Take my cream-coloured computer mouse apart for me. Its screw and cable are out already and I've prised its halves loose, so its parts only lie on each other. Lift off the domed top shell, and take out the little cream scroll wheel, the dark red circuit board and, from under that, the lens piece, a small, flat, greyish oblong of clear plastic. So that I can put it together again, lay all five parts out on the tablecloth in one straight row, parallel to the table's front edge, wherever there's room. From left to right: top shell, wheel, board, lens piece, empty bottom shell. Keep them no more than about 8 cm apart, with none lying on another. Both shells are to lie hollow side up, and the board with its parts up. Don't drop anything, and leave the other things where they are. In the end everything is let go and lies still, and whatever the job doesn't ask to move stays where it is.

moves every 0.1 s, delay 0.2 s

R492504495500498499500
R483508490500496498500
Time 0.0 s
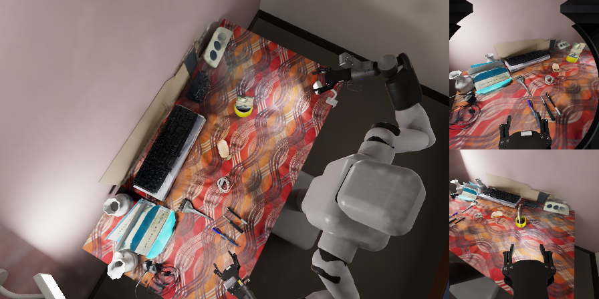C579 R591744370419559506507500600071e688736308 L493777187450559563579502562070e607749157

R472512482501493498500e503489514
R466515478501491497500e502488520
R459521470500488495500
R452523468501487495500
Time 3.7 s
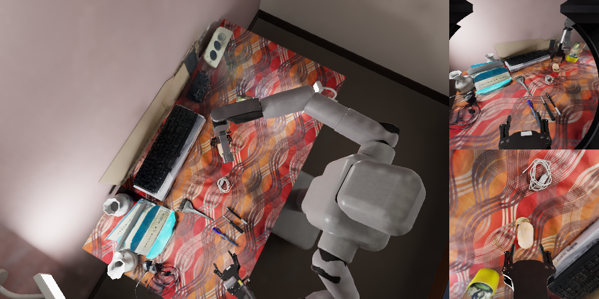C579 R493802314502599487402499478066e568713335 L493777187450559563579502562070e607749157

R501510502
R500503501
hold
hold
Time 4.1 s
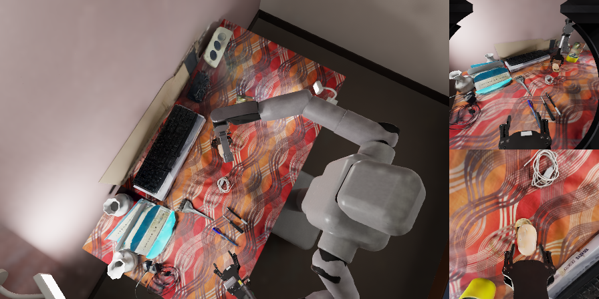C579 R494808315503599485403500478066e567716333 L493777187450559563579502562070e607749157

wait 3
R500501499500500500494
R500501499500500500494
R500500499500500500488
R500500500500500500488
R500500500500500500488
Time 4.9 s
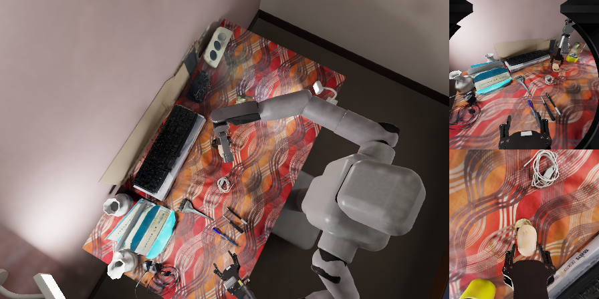C579 R494809315503599484403500478057e567716333 L493777187450559563579502562070e607749157

R500500500500500500488
R500500500500500500488
R500500500500500500494
R500500500500500500494
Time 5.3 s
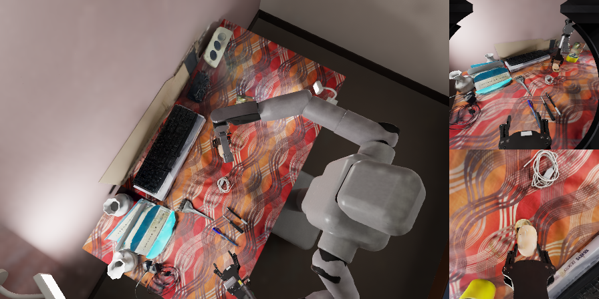C579 R494809314503599484403500478051e567716333 L493777187450559563579502562070e607749157

R500500500500500500494
R500500500500500500504
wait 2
R500489500 L501498507503503501500
R500478500 L503496514505505502500
R500462498497501501500 L504494522508507502500e500491490
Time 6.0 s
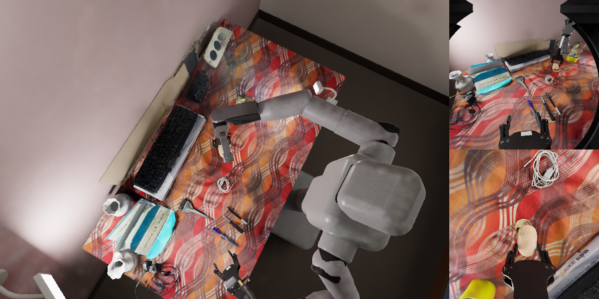C579 R495808314504599484403500477051e567714334 L494776188450558564580501560070e607748156

R502454495493502501500 L506492526510509503500e498488485
R506453485483504502500 L509494530511512503500
R511456476475506504500e526488533 L509492535513513503500
R515463474472508504500e532495534 L509489542515515505500e485499490
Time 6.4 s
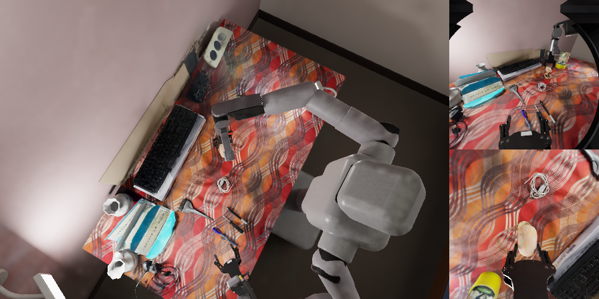C579 R496792309502596472402497480051e572710341 L496773198457546578587498549070e605746154

R516468476473507503500 L509487545517516506500e481497486
R517471473471507503500 L511490545516517504500
R517472472470507503500 L511489546517517504500
R518472472471507503500 L509486547517517506500
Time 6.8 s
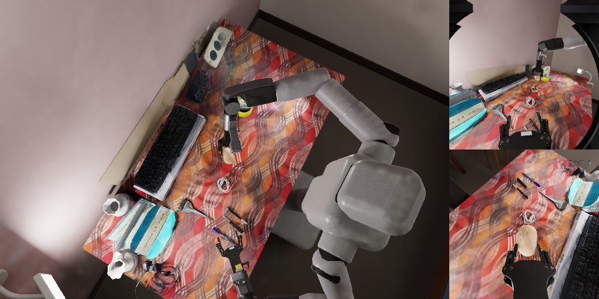C579 R501779298494579439401487493051e582710351 L499768214471526592595496531070e600747151

R518472472471507503500 L509486547517517506500e462507495
R518473472471507503500 L509485547518517506500e458505494
R517475473472507502500 L511490546516518505500
R516479477476505502500 L510487546517518505500
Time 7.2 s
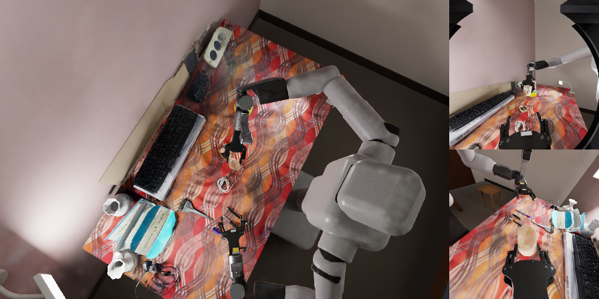C579 R508765284482541411402483512051e596719358 L504761235497497600600500503070e585753153

R514482481480504502500 L509484547518517505500e444504507
R510487486486504501500 L510487547514515505500
R507490489490503500500 L512489547510513504500
R503494495494501500500 L511486542507507502500
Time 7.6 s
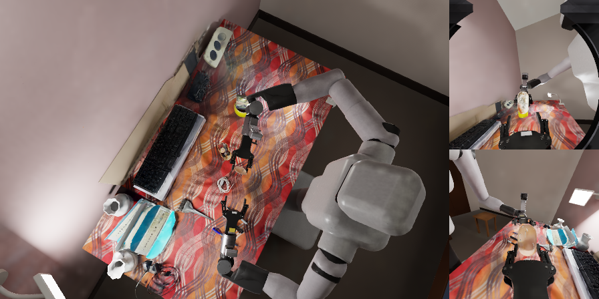C579 R513757276475516404404485522051e603726359 L508756251518476595598508483070e569756155

R501498500 L511486538503503501500
L510488531e486496500
L509489525e484493496
L508494518
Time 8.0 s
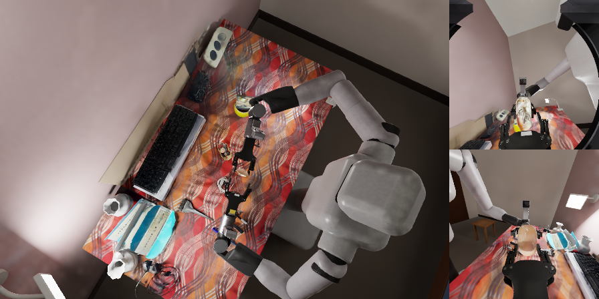C579 R514756274474509404404487525051e605728359 L512750269527469591596512476070e560759162

L507495514
L503497508
L502498503e494496497
Le495496496
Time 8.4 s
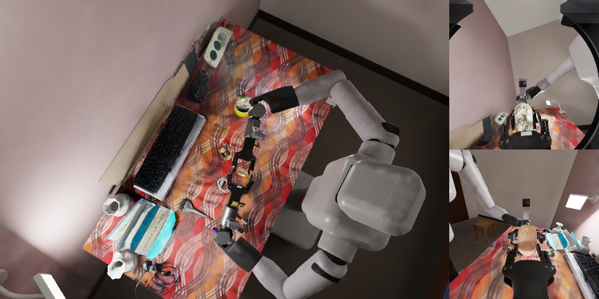C579 R514755275474509404404487525051e605728359 L515749274528469591596513475070e557758161

hold
hold
hold
L500500500500500500494
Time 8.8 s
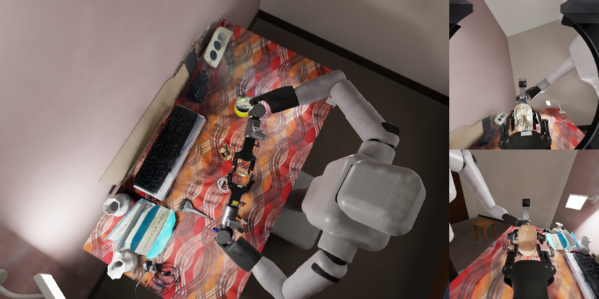C579 R514755275474509404404487525051e605728359 L515748275528469591596513475070e556757161

L500500500500500500494
L500500500500500500488
L500500500500500500488
L500500500500500500488
L500500500500500500488
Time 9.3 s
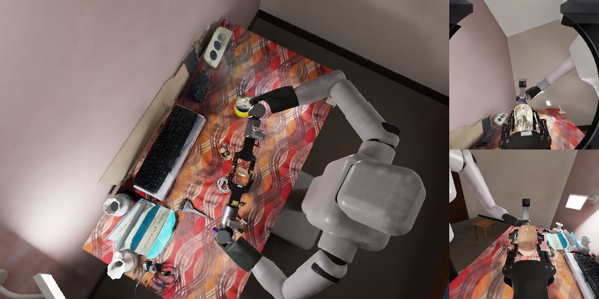C579 R514755275474509404404487525051e605728359 L515748275528469591596513475059e556757161

L500500500500500500488
L500500500500500500488
L500500500500500500494
L500500500500500500494
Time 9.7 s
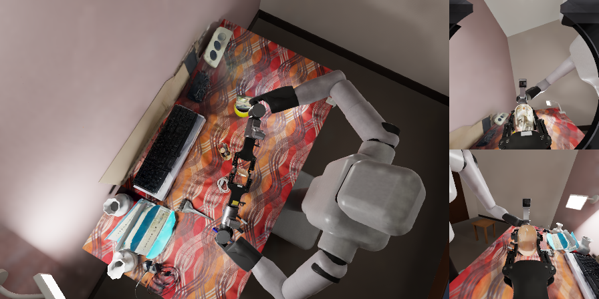C579 R514755275474509404404487525051e605728359 L515748275528469591596513475051e556757161

L500500500500500500494
L500500500500500500504
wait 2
R500500500500500500514
R500500500500500500513
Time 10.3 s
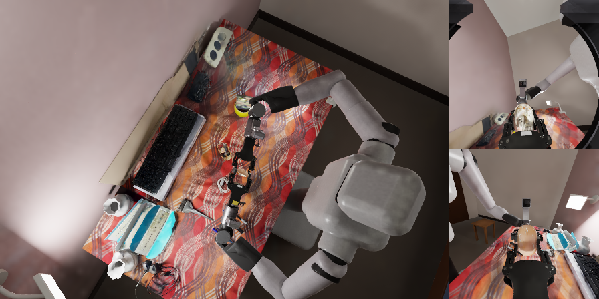C579 R514755275474509404404487525051e605728359 L515748275528469591596513475051e556757161

R503499507500500500509 L498502494
R505499515 L496504487e492489488
R510500527502503499500 L488512482495498499500e491482480
R514501535503506498500 L484519481489496499500
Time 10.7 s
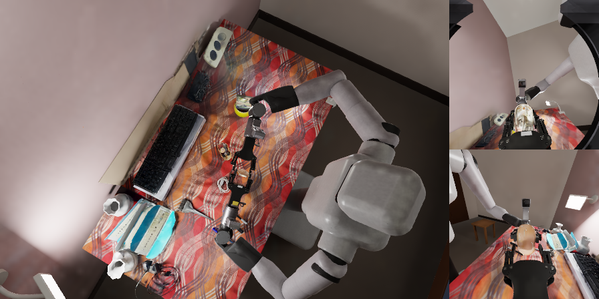C579 R515755277474508404404487525062e608726360 L514748272528468591596513475051e555755158

R522505539505512494500 L479521485483493498500
R527508538507517491500 L477523489479492497500
R533511537508518490500e567478508 L474525490475491496500
R534511537508518489500e565477502 L471528490472490496500
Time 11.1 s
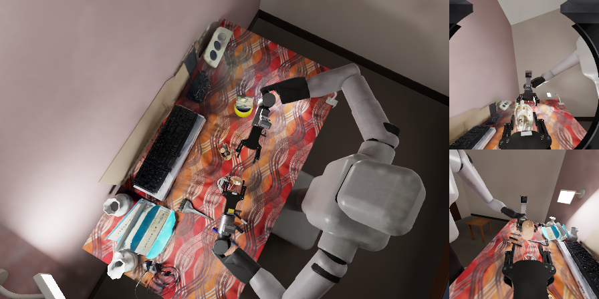C579 R520756289462515409408490537062e620722364 L507756267521485597598506480051e553748151

R533510537508518489500 L471528490471490497500
R533511537508518490500 L471527490471489497500
R533510537508518490500 L470526490471489497500
R534511536508518489500 L469525490471490497500
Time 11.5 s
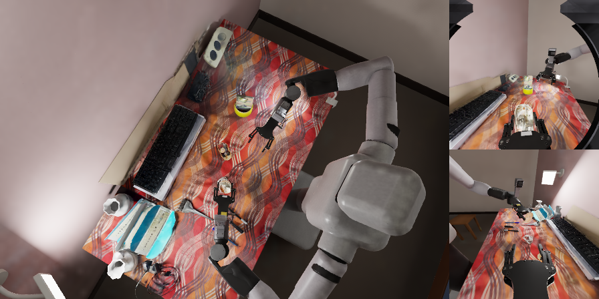C579 R533760307440533427422498562062e646710364 L494770263504529596600493498051e547736144

R531510533507517490500 L469524491471490497500
R529509531506516491500 L468523492471489497500
R523507523505512493500 L468521494472489497500
R517506516504508495500 L467521494473490497500
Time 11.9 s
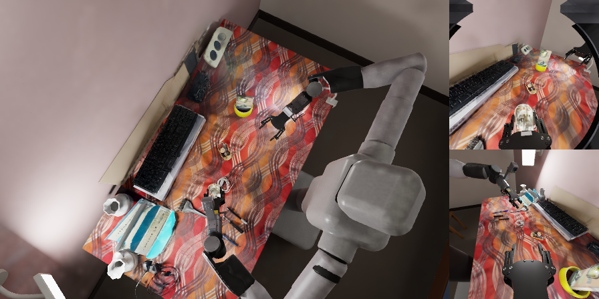C579 R544764321430548447440500580062e662698359 L482783257494568573598490518051e538733148

R509503507501504497500 L467522495474490497500
R505502502 L468523496475490497500
R503501499 L475527498480492498500
R502501499 L479531497483494499500
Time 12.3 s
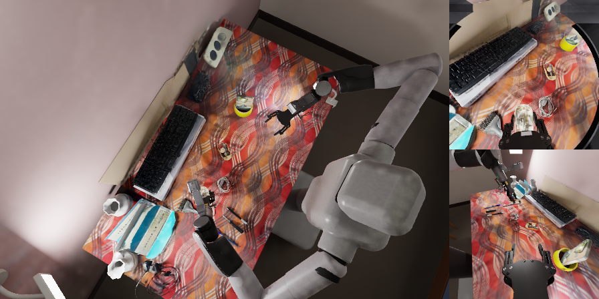C579 R548765325428553454446500584062e667693355 L470794253490591540593495536051e525734161

R502501499 L486530494488497500500
R502501499 L490525497494499501500
R502501499 L496519499
L499515499
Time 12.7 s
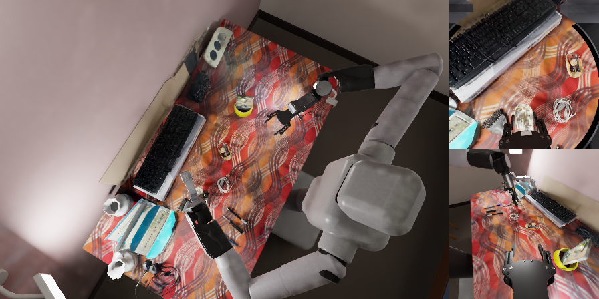C579 R548765325428553454446500584062e667693355 L465804253489596525591500541051e516729170

L500508499e497495501
L500504499e497493500
L498501498
L498500498
